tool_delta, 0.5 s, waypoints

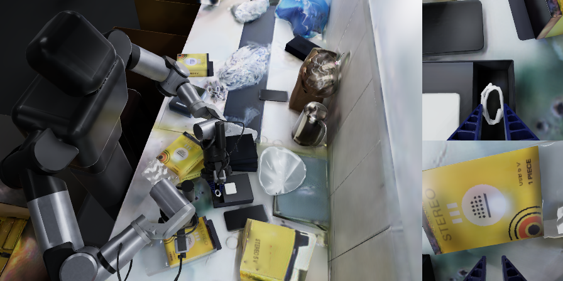R -108 1021 306, 0 100 0, -99 0 -16, 17. L 26 1110 481, 9 80 -59, -99 0 -15, 23. Camera 1159, 0 84 55, 100 0 0

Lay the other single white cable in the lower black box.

R500500500500500500501 L518501474500499500515
